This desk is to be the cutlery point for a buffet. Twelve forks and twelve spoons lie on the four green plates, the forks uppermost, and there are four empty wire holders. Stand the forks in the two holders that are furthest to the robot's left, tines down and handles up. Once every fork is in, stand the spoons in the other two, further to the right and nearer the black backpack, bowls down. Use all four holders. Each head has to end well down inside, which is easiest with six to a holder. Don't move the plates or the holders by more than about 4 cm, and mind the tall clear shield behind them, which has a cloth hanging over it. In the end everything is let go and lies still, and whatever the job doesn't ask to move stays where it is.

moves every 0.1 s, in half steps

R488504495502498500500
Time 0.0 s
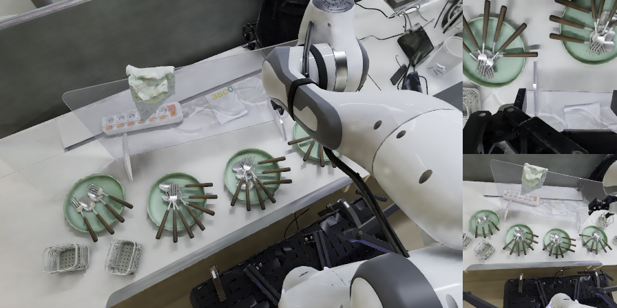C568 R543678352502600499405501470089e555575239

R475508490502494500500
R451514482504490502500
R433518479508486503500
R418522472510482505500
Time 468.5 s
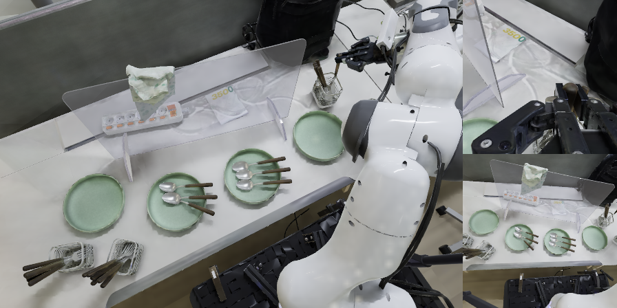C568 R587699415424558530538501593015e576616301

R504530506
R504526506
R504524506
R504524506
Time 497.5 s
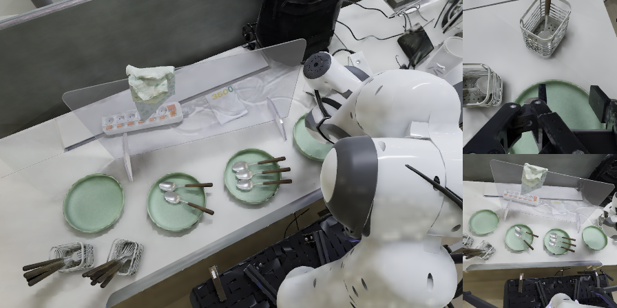C568 R594709371554582516523504403051e554583269

R408500417487512515500
R408500417489512515506
R410500415489514517500
R410498415491514517507
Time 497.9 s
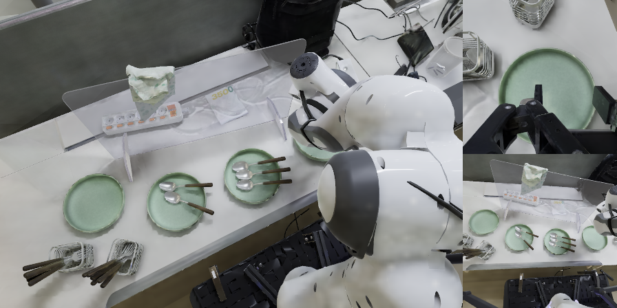C568 R581711365548587511517503402058e552581265

R410498415491516515500
R410498415493516516505
R410498415493516516500
R410500415493516516506
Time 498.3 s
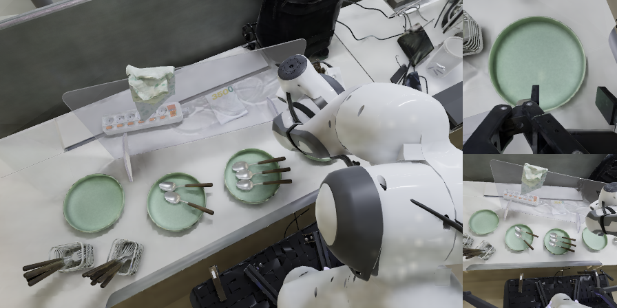C568 R568712358542590507510503401064e551580261

R412498415493516516500
R412498415493516514506
R412498417493514514500
R412498415493514514506
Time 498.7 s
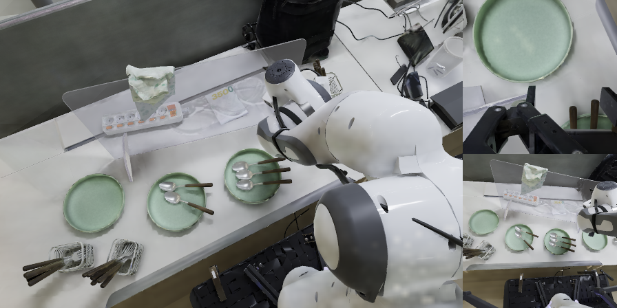C568 R557713352537593504504503400071e549579257

R412498415493514514500
R414498415495514514507
R416498415495514514500
R416498415495514516506
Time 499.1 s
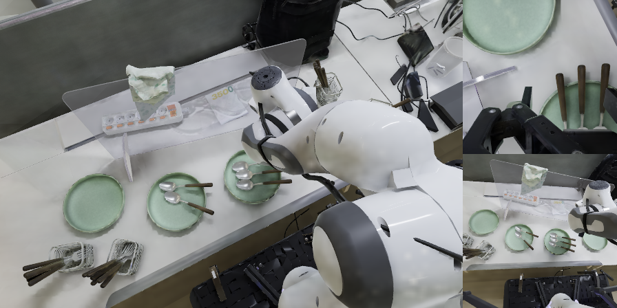C568 R544714345530595501497503400078e548578254

R416500417495514516500
R418500420497514514507
R418500420497514514500
R416500419497514514505
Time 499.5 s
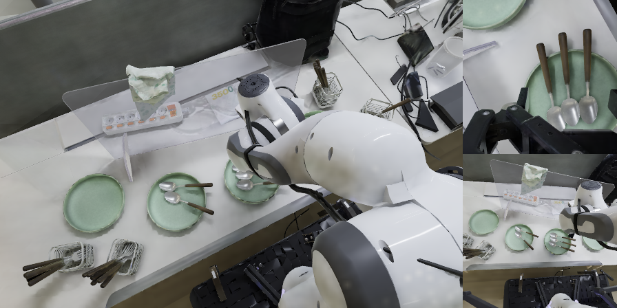C568 R531715337524597499489502401085e547577250

R416502421499512516500
R416502423501512516500
R418502424501512516500
R420502424501512516500
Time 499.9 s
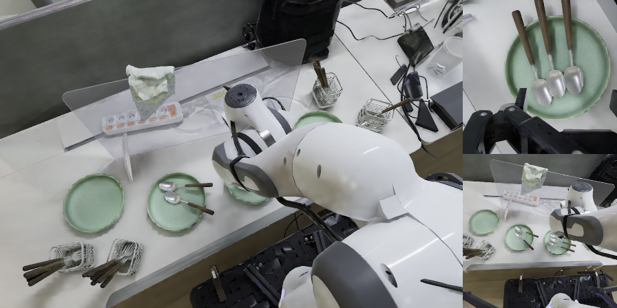C568 R516716329516599498482501402087e546577247

R419502426501512516500
R421502426501512514500
R421502426501512514500
R421504426501512514500
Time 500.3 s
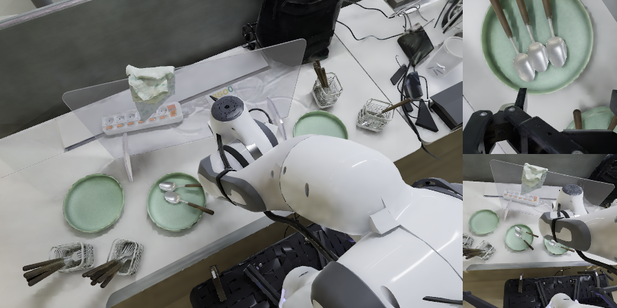C568 R503717322508600499475501403087e545576245

R421504426501512514500
R423504426501512514500
R425504428503512514500
R427504428503512514500
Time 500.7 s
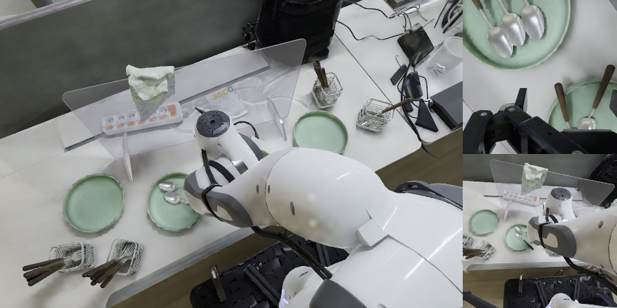C568 R491718315502600500470501405087e543576244

R431504431503512512500
R454502442501508510500
R460502449499508508500
R467504453499506508500
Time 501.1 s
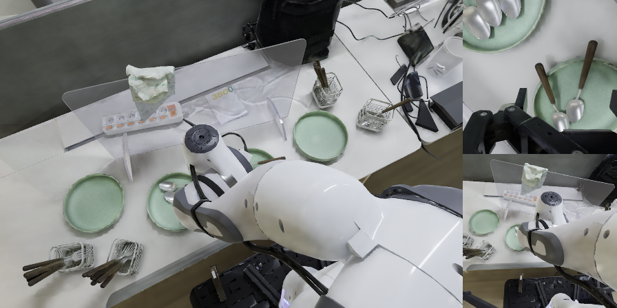C568 R481718309496600502465501406087e542577242

R467504455500506506500
R473506458500504506500
R477508460500504504500
R483508463
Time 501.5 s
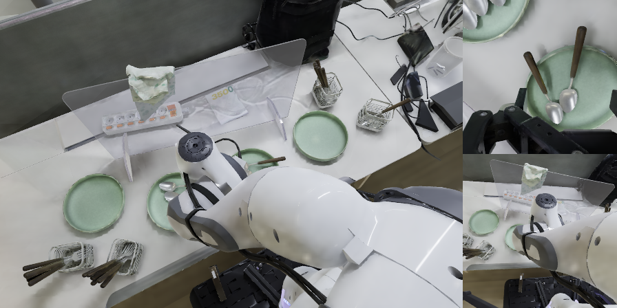C568 R474718306493600504462501408087e541577242

R487510465498504504500
R488510467
R492512469
R492512471498502502500
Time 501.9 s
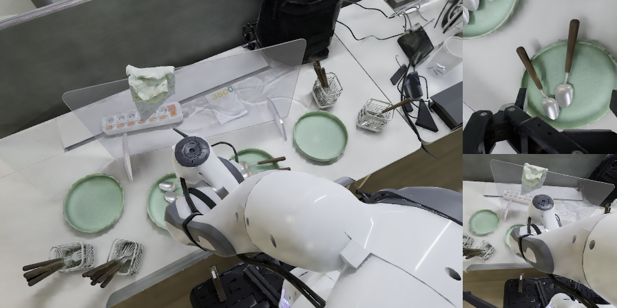C568 R472718304491600505460501408087e541577241

R492512471
R494512471
R498510474
R502510476
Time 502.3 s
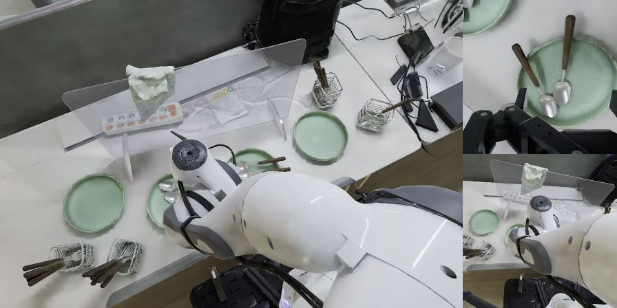C568 R470718303491599505459501409087e540577241

R504510478
R506510478
R506510478
R505508482
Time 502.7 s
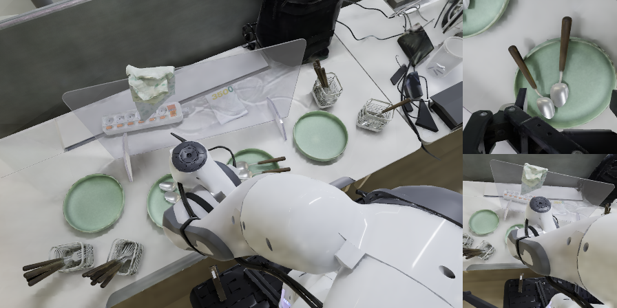C568 R470719301491599504459500409087e540577241

R505504488
R504502496
hold
R502498502
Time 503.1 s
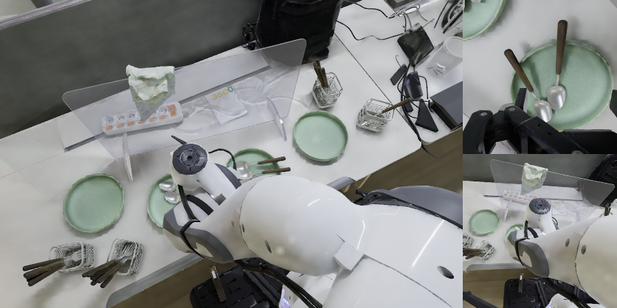C568 R470720300491600504459500409087e540577241

R502498502
R502496502
R502496502
R502498502
R502498502
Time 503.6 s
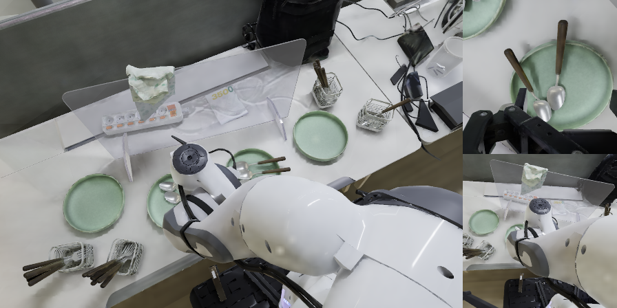C568 R470720300491600504460500409087e540577241

R502498502
R502498502
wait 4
R508514495502500500460
R517532487502500500460
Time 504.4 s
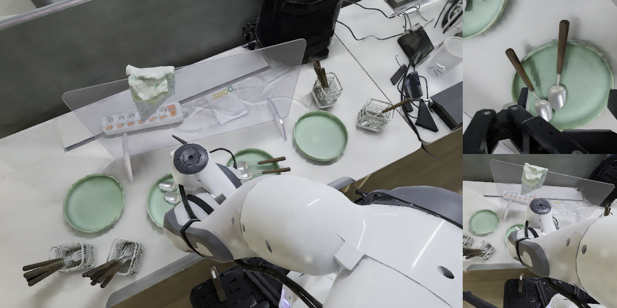C568 R471720300491599504460500409079e540577241

R528556480500500500460
R534576474500498500463
R534592472498498500473
R532600472498498500483
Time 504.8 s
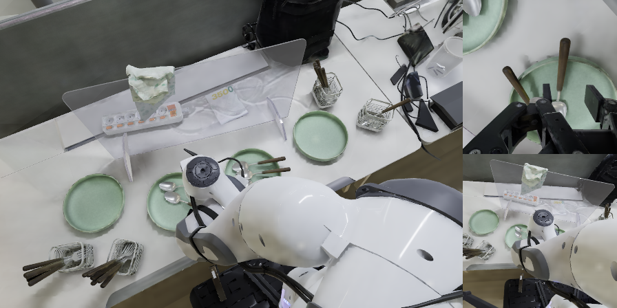C568 R476728297490599506460501408039e538578244

R520578479496500500494
R513574485
R507568490
R507566492
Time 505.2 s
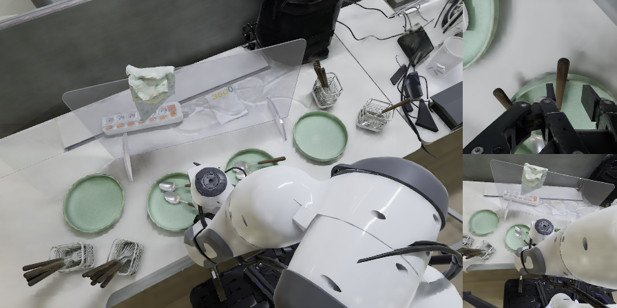C568 R479737295490599505460500408036e533580251

R506556494
R504552496
R502548498
R498544498
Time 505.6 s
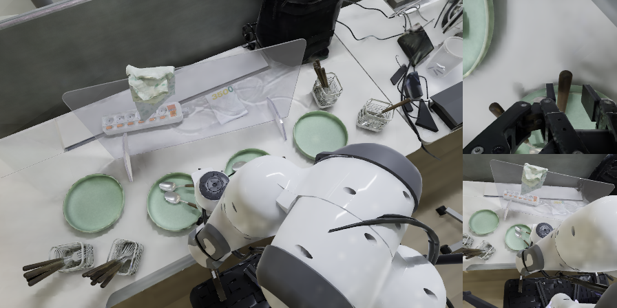C568 R481743294490599505459500409036e529583257

R496542498
R494538498
R492536499
R490536501
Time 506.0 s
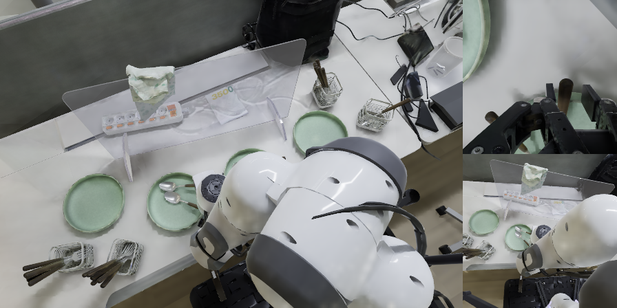C568 R481746294490599505459500409036e527584260

R490536503
R490532503
R492528503
R492522503
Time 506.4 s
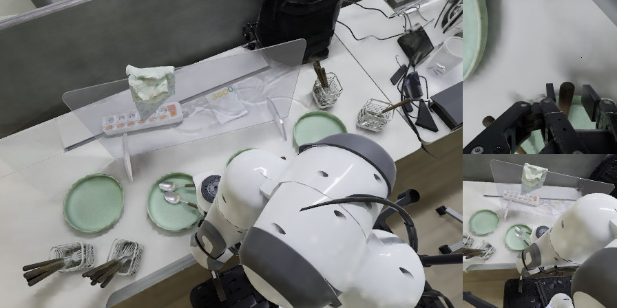C568 R481748294490599504459500409036e525586261

R492520503
R492518503
R492516503
R492516501
